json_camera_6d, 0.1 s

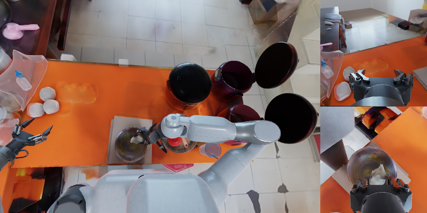R -126 183 899, -58 34 74, -61 -79 -11, 44. L -546 76 754, 20 -58 79, 92 39 5, 89. Camera 1076, 15 -28 -95
{"right": {"position": [-0.126, 0.183, 0.899], "rotation": [-0.547, 0.512, -0.663, -0.607, -0.787, -0.107], "gripper": 0.044}, "left": {"position": [-0.546, 0.076, 0.754], "rotation": [0.341, -0.715, -0.610, 0.919, 0.391, 0.054], "gripper": 0.089}}

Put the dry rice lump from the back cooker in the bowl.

{"right": {"position": [-0.155, 0.215, 0.928], "rotation": [-0.521, 0.516, -0.680, -0.650, -0.756, -0.076], "gripper": 0.042}, "left": {"position": [-0.546, 0.076, 0.754], "rotation": [0.341, -0.715, -0.610, 0.919, 0.391, 0.054], "gripper": 0.089}}
